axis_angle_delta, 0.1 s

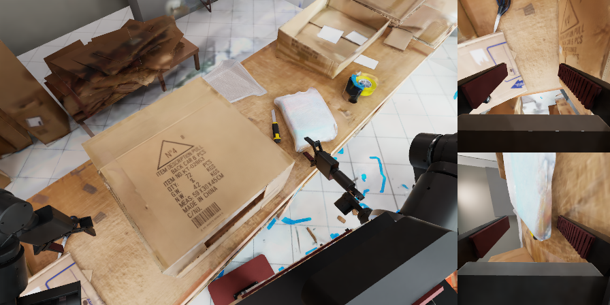R 441 -509 61, 92 -9 -37, -37 5 -93, 85. L 371 478 319, -1 1 -100, 5 -100 -1, 86. Camera 28 137 1110, 45 -23 -86, -46 -89 0

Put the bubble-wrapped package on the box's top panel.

right position: 1.0 0.0 -0.2; rotation: -0.77 0.38 0.51 0.6; gripper: 8.6
